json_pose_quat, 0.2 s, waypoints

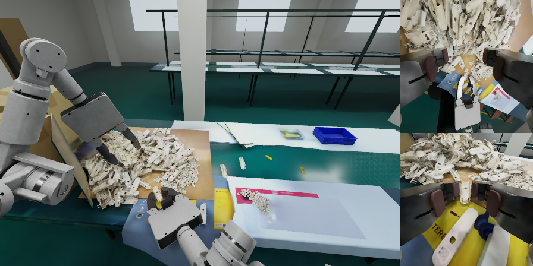R 526 188 20, 78 48 -41, 52 -85 -1, 40. L 627 332 172, 21 -20 -96, 57 -77 29, 101. Base. Camera 57 -1 662, 83 0 -55, 0 -100 0
{"right": {"position": [0.526, 0.188, 0.020], "rotation": [0.153, -0.808, -0.226, -0.523], "gripper": 0.040}, "left": {"position": [0.627, 0.332, 0.172], "rotation": [0.131, 0.938, 0.313, 0.068], "gripper": 0.101}, "base": [0.000, 0.000, 0.000]}

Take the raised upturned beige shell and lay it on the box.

{"right": {"position": [0.526, 0.189, 0.019], "rotation": [0.150, -0.807, -0.228, -0.524], "gripper": 0.031}, "left": {"position": [0.627, 0.331, 0.172], "rotation": [0.128, 0.937, 0.318, 0.065]}, "base": [0.000, 0.000, 0.001]}
